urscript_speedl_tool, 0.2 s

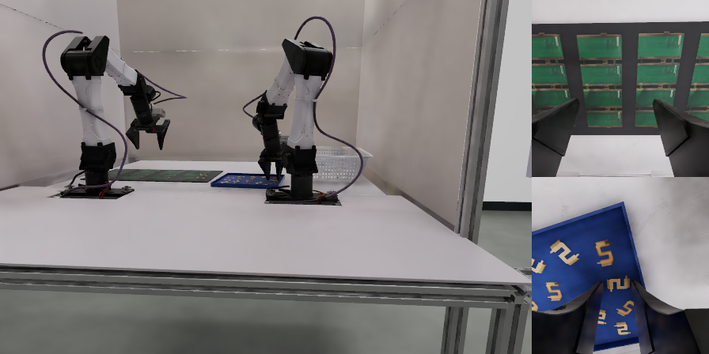R 29 204 1116, 18 91 36, 90 -1 -44, 35. L -463 107 1264, 5 86 51, 99 0 -10, 94. Camera 226, 0 18 98, 100 0 0

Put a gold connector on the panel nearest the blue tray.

speedl(in_tool([0.000, 0.000, 0.000, 0.00, 0.00, 0.00]), a=5) # right
rq_move(195) # right
speedl(in_tool([0.000, 0.000, 0.000, 0.00, 0.00, 0.00]), a=5) # left
rq_move(0) # left
